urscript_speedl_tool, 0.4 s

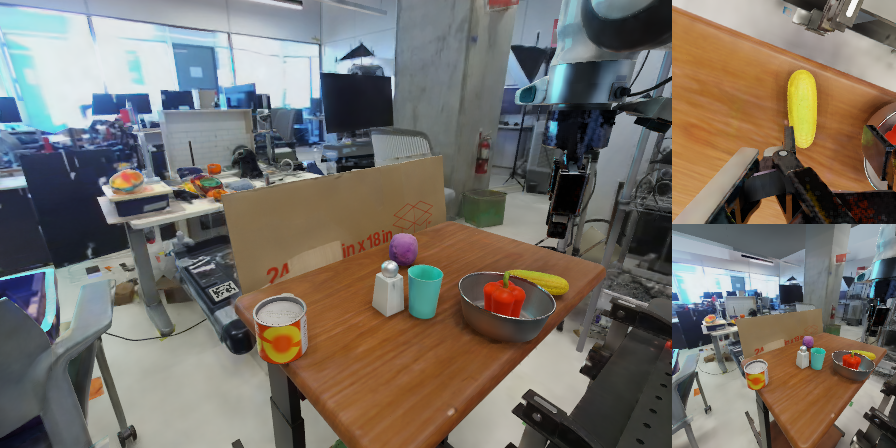R 325 174 457, 1 100 -1, -50 0 -87, 52. Camera 293, 0 34 94, 100 1 0

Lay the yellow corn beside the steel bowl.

speedl(in_tool([0.003, -0.005, 0.013, -0.01, 0.00, -0.16]), a=5)
rq_move(101)
